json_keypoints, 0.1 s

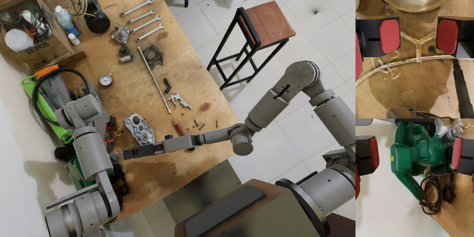R 385 195 165, 29 89 -34, -11 -32 -94, 106. L 535 274 36, 0 1 -100, 83 -56 -1, 26. Camera 292 40 1056, 15 -9 -98, -49 -87 1
{"right": {"points": [350.4, 87.2, 205.9, 392.1, 214.8, 224.3, 378.1, 174.2, 105.8]}, "left": {"points": [535.9, 273.4, 155.9, 554.2, 261.5, 35.7, 516.4, 287.1, 36.1]}}

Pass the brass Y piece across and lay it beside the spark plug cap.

{"right": {"points": [350.5, 87.1, 206.1, 392.2, 214.8, 224.3, 378.1, 174.1, 105.9]}, "left": {"points": [535.5, 275.2, 176.3, 550.5, 265.3, 56.3, 520.5, 285.5, 56.4]}}
